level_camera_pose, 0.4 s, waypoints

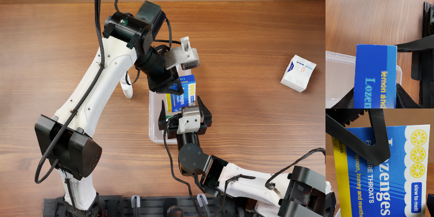R 50 710 244, -13 8 99, 99 -1 13, 94. L 39 668 272, 59 78 -20, 14 -34 -93, 32. Camera 911, 0 95 30, 100 0 0
R512678311487508599599499513094 L510667318559578480514466407032

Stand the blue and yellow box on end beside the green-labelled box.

R512679311487509599599496513095 L510666317560577478514462408029
